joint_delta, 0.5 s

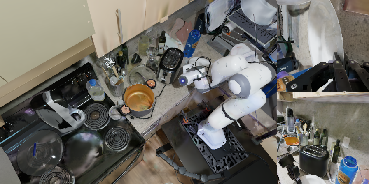R joints 12 -8 -13 -160 -89 131 52, 397 -144 63, 27 -74 -61, -24 57 -79, 8. Camera -120 665 1344, 40 -22 -89, -47 -88 1

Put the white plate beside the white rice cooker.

R495620496541446541612492
